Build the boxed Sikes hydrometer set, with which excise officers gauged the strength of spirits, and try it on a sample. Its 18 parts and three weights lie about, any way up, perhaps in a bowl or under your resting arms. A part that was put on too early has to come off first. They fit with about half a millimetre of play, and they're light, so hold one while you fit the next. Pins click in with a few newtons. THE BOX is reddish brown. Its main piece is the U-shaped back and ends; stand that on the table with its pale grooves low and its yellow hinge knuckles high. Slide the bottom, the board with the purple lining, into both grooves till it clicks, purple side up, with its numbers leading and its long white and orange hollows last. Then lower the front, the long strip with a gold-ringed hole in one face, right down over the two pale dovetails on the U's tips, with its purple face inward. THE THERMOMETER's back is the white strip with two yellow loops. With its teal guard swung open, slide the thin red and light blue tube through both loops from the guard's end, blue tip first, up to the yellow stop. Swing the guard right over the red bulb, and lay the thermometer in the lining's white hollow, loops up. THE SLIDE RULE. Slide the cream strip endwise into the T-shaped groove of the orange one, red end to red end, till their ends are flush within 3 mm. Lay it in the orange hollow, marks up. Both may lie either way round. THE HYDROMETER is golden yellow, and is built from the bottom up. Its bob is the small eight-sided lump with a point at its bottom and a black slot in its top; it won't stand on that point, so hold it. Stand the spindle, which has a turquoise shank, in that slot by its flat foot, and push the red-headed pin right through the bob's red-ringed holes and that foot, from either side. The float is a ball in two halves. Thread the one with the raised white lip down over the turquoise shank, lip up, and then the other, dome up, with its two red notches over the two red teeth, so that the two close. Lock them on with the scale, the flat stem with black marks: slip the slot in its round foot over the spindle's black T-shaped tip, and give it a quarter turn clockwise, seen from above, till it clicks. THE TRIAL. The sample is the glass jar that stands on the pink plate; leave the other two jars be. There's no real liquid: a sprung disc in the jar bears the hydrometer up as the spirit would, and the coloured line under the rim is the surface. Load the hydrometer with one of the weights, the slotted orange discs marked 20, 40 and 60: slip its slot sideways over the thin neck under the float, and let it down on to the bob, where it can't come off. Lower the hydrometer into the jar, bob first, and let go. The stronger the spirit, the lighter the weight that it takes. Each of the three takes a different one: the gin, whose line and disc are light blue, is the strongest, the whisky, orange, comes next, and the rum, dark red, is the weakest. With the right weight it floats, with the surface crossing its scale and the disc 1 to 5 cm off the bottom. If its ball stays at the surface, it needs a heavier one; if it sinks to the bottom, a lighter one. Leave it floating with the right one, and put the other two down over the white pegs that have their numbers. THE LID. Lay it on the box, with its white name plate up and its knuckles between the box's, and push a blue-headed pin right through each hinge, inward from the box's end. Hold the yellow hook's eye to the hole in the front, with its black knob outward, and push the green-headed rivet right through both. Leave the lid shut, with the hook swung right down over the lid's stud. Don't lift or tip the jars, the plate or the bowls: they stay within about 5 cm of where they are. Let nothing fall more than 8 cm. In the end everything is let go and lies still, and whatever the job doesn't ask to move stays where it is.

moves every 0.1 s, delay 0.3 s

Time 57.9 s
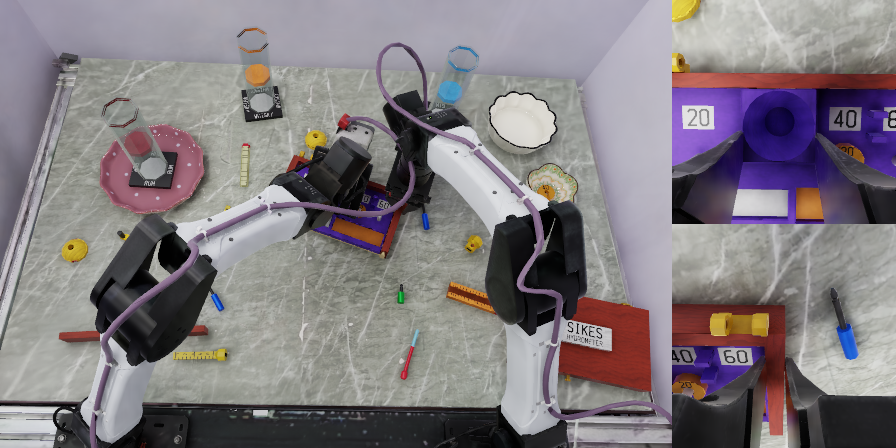C566 R540703350506598517594500466013 L511701358523573564594501465052

R502500499
R503500500
R503500500500500499522 L501499500500500499514
R503500500500500499522 L501499500500500499509
R503500500500501499520 L501499500500500499508
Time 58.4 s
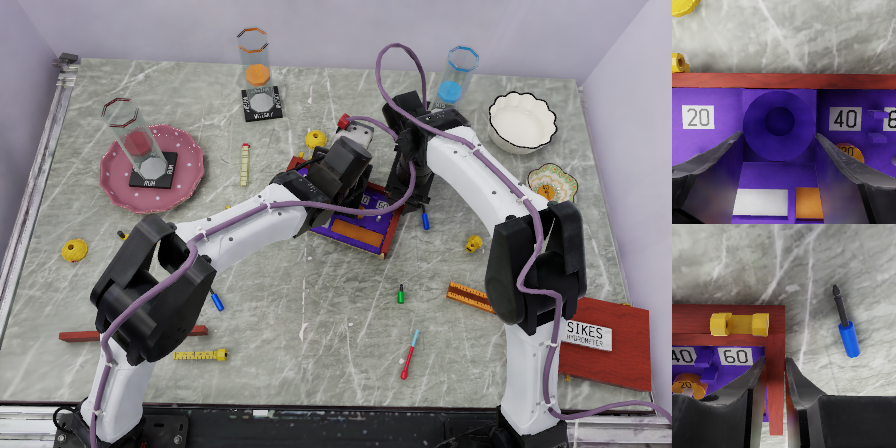C566 R540703350506598517594500466013 L510701357523574564594501465052

R502497515506505501500 L494511491496500503500
R501497520508507502500 L490518486493501505500
R500497522508507502500 L490518485493501505500
R500497520508507502500 L490518485493501505500
R499497519508505502500 L491517486494501505500
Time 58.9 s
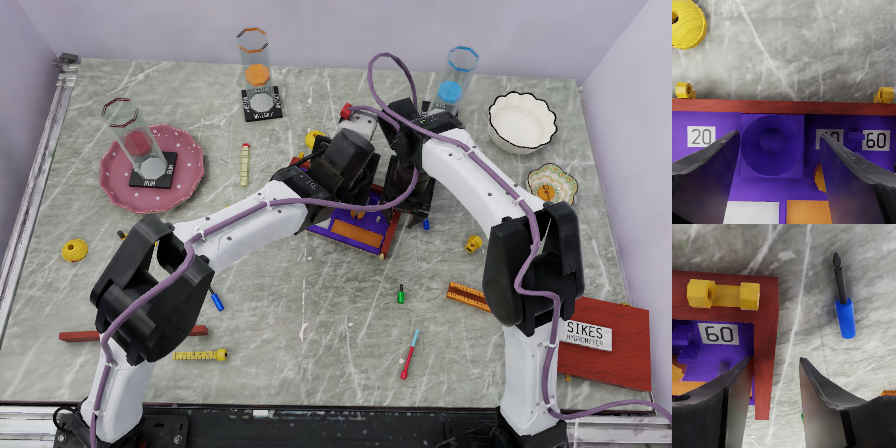C566 R540704344507599509596495473034 L513696361526568568594498466061

R499497518507504502500 L494512489495501503500
R501488515506503501500 L497496494497501502500
R502480511504502500500 L500481497
R502460507503501500500 L501459500
R502444503 L502437504502502498500
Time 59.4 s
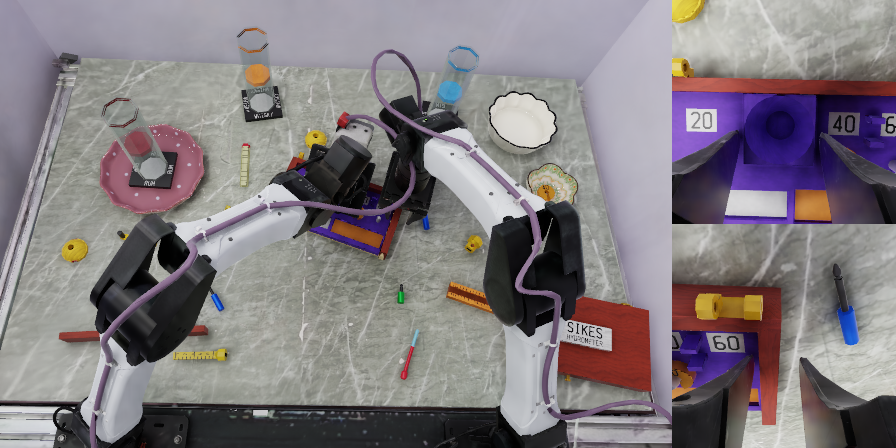C566 R540704347506599513595498468034 L510701358523573564594501466061

R514445486504495498500 L511440502501517499500
R527452470507491497500 L515455495498533503500
R543463450512485496500 L519483485494549508500
R549466449519481497500 L520506480491559512500
R552468453526476498500 L519517480491562513500
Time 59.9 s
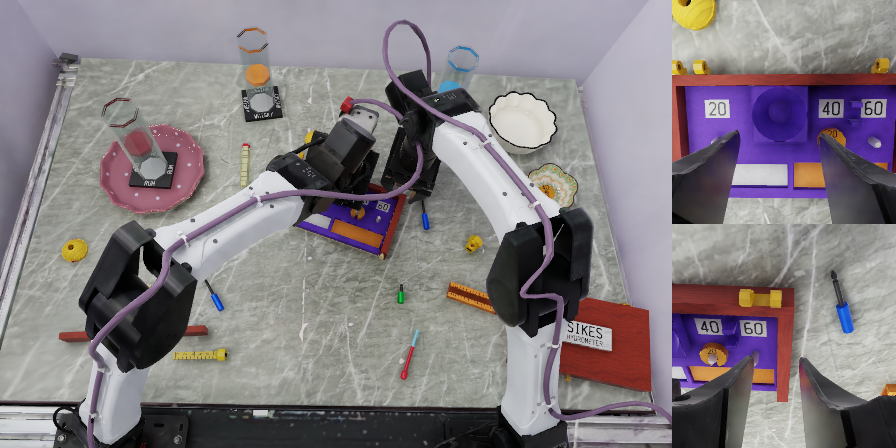C566 R541691348505598519595501468034 L512686356528574561590501457061

R553470459531473498500 L519525481490562513500
R551473461531472498536 L515527481490552511484
R548475463530471498536 L511524481491543509484
R534479473525473498526 L505519484492530506488
R523485480519475497500 L503514488494522504500
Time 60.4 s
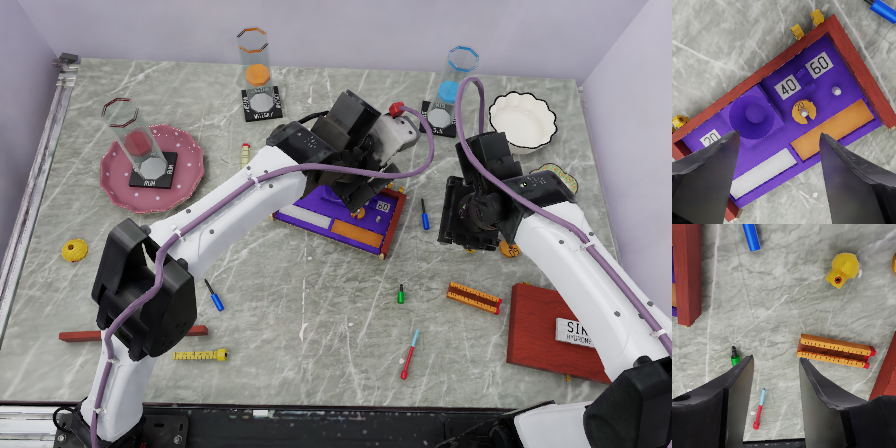C566 R563680321503591542599503488044 L520684351548582530544506411057

R509492491512479497500 L502513492495514502500
R501499495507482498500 L502513495496509501500
R495502499504486499500 L502513498496506500500
R494502502503490500500 L503512500497504499500
R493500504502492501500 L504512501497503499500
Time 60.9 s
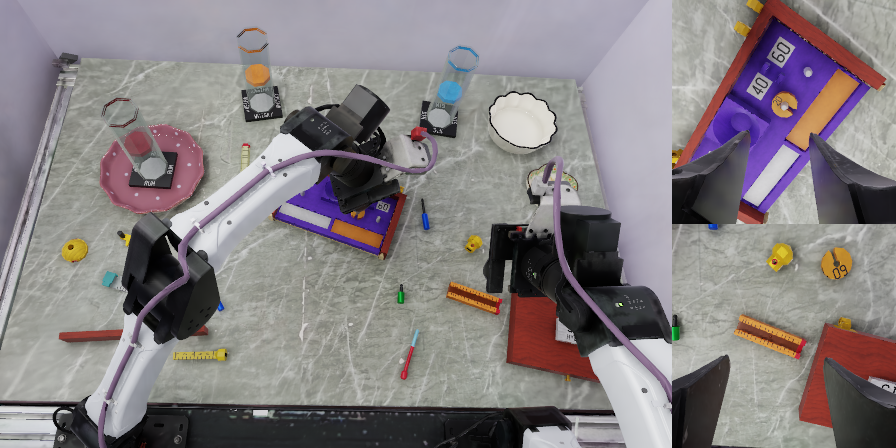C566 R576673311497578562600500506070 L520686347549586514520504402046

R494499504502493501500 L504512502497502499500
R494500504502494501500 L503511502497502499500
R494500504502494501500 L502507502
R495500504502495501500
R496500503501497501500 L500497501
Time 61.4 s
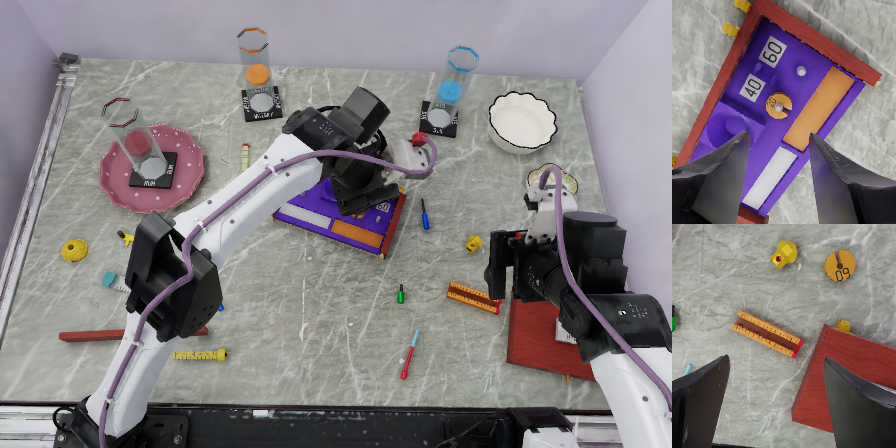C566 R575674310494578562599499511070 L521689347549587510517502401046

R498501501 L500496500
L500498500
L500498500
L500498500
L500498500
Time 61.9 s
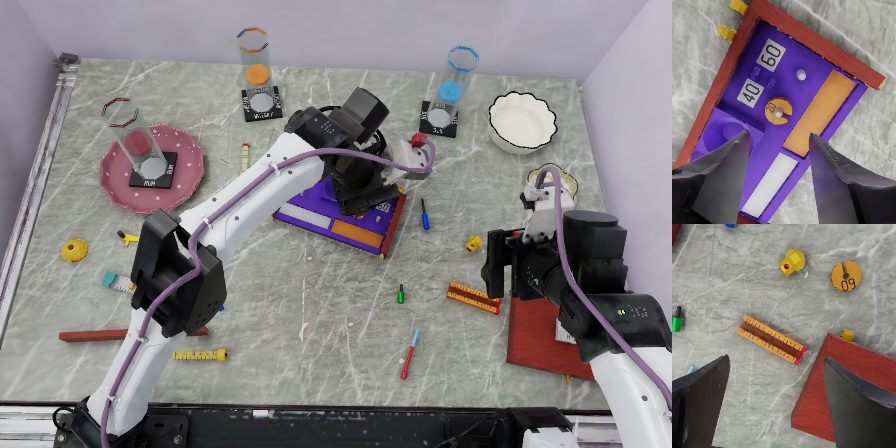C566 R574673311490577563599500515070 L521690347549586509516500401046

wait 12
L500505501500499500493
L500513502500499500493
L501520503500500500495
L502526503
L501523503
L503523503
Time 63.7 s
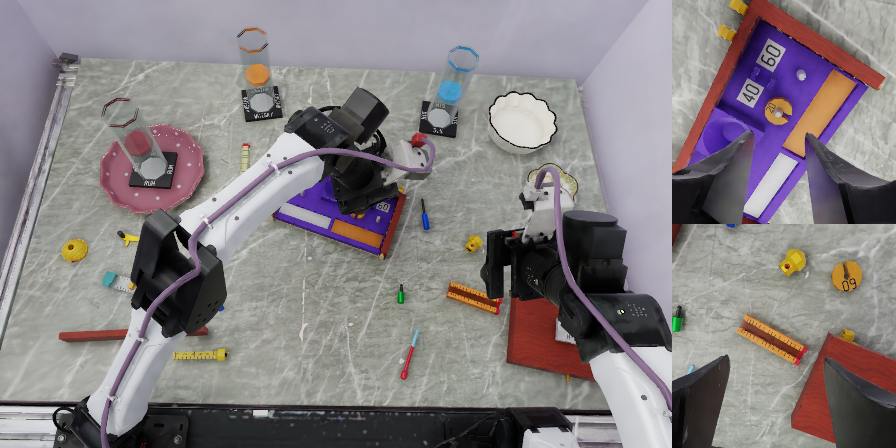C566 R574674311490577563599500515070 L521691347549587509516500401039

L504523502
L505524500
L504522499
L504522499
L503523499
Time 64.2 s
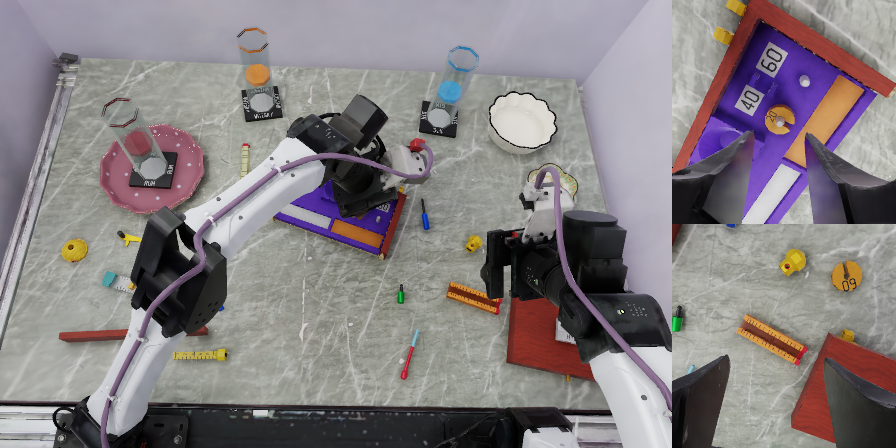C566 R574674311490577563599500515070 L522694348550586509516501401039

L503525499
L502526498
L502526498
L502525498
L501524498
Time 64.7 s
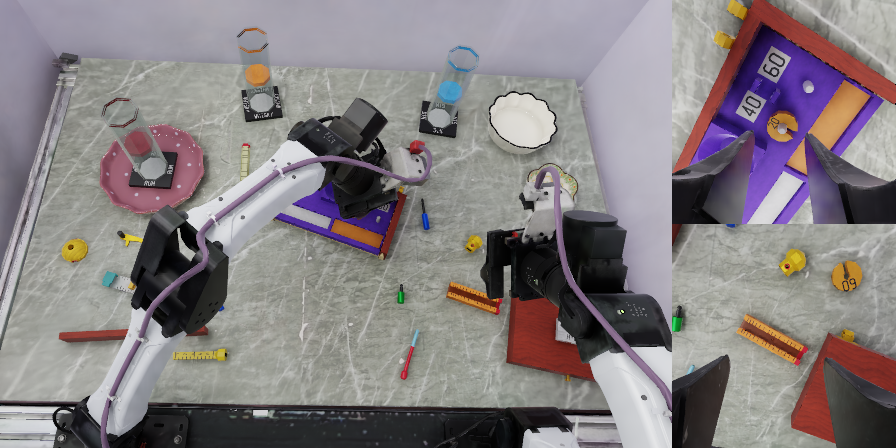C566 R574674311490577563599500515070 L522696348551586510516502401039

L501523498498500502500
L501523497497500502500
L501523497497500502500
L499521497497500502500
L499514497
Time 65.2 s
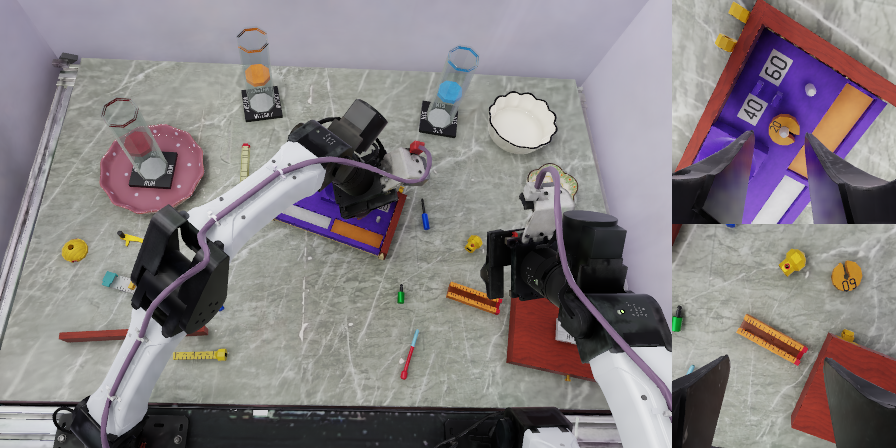C566 R574674311490577563599500515070 L523697349551585511516502401039

L500504498
L501498500
L500498500
L500497500
L500498500
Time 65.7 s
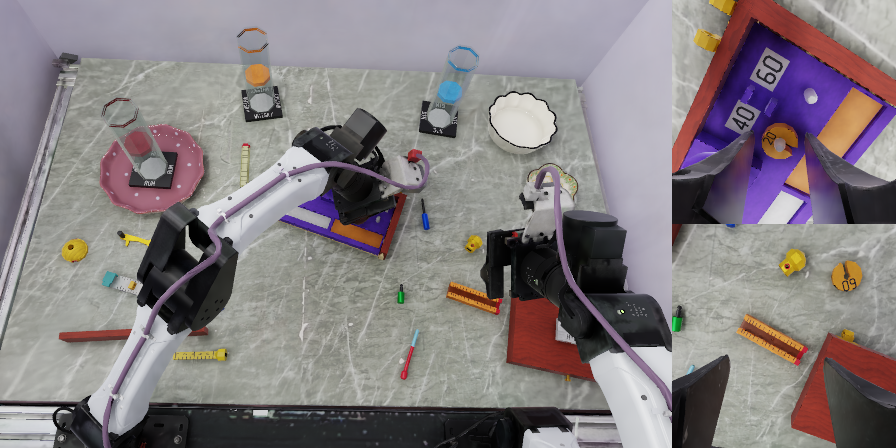C566 R574674311490577563599500515070 L522703348550586508516500401039

L500498500
L500498500
L500498500
L500498500
L500498500
L500498500
L500498500
L500498500
L500498500
L500498500
L500498500
L500498500
hold
L500498500500500500472
L500498500500500500472
L500498500500500500479
L500498501501500500486
L500498500501500500486
L500498501501500500486
